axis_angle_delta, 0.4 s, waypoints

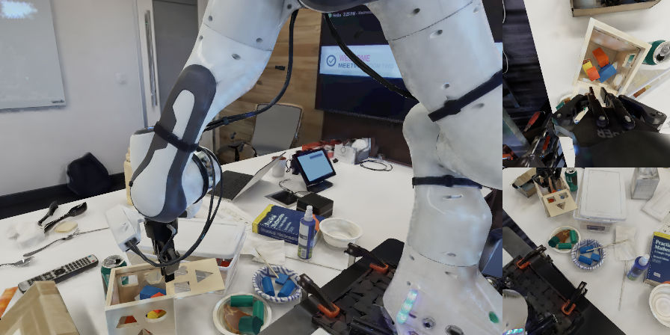R 451 291 161, 1 -4 -100, 99 -15 2, 23. Camera -105 556 632, 69 -65 -33, -68 -74 3

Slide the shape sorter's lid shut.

position: -1.6 -2.4 -0.1; rotation: 0.02 -0.36 -0.93 18.2; gripper: 1.8
